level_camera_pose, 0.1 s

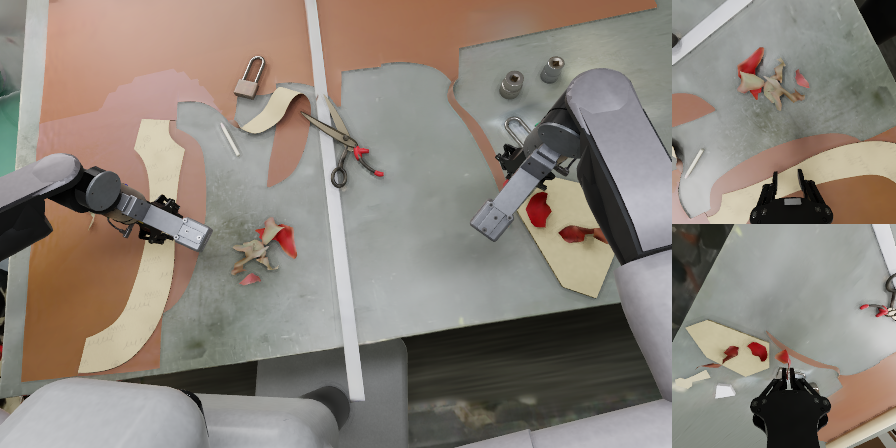R 204 728 290, -1 99 15, -75 -11 65, 5. L -426 796 248, -1 100 7, -41 6 -91, 36. Camera 852, -12 95 29, 99 13 0
R551682323499599515425489565005 L394699312499600507459506409036

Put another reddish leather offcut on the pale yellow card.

R560682322499599517429488570000 L398700311499600505458504409036
